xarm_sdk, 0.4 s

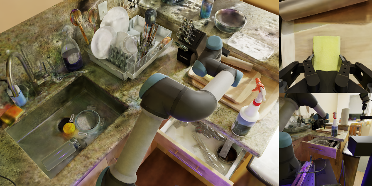R 784 -333 221, 25 -22 -94, -65 -76 1, 56. Camera -217 -4 1247, 62 6 -78, 10 -100 0
arm.set_servo_cartesian([783.6, -332.9, 220.9, 179.7, -19.7, -40.7])
arm.set_gripper_position(562)

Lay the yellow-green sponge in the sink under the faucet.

arm.set_servo_cartesian([777.9, -328.3, 243.6, 179.7, -19.7, -40.7])
arm.set_gripper_position(158)
